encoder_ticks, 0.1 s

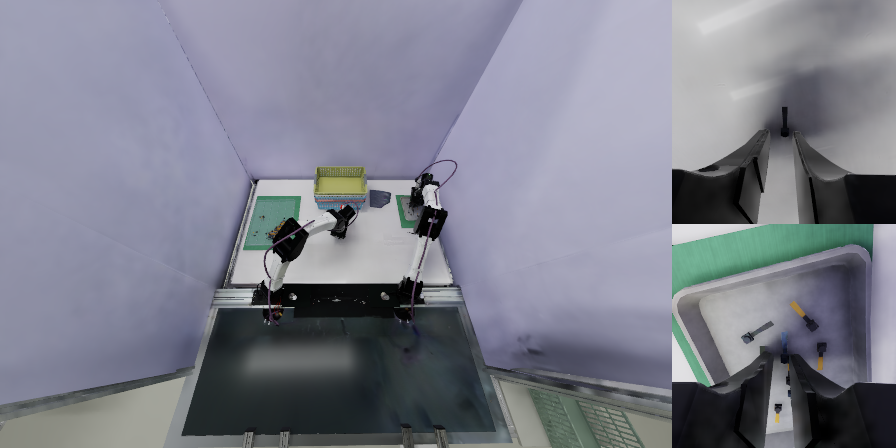R joints -19 149 136 -54 -3 -5, 536 -467 23, 39 -7 -92, -21 -98 -1, 17. L joints -46 123 92 -41 -9 -27, 320 -8 20, 33 -9 -94, -30 -95 -1, 18. Camera -169 17 954, 52 -1 -85, -1 -100 1
1837,3741,3590,1432,2015,1995,17,1524,3452,3091,1580,1946,1744,18

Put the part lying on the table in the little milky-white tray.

1842,3716,3648,1364,2023,2000,17,1533,3425,3114,1526,1954,1763,18
